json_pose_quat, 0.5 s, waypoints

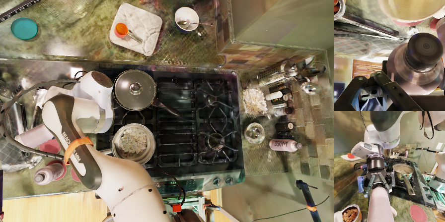R 468 493 159, -39 60 -70, -85 -52 4, 65. Camera 444 216 929, 13 -23 -96, -1 -97 23
{"arm": {"position": [0.468, 0.493, 0.159], "rotation": [0.176, -0.800, 0.457, 0.347], "gripper": 0.065}}

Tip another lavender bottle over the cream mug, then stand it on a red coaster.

{"arm": {"position": [0.460, 0.496, 0.140], "rotation": [0.212, -0.785, 0.445, 0.376], "gripper": 0.025}}
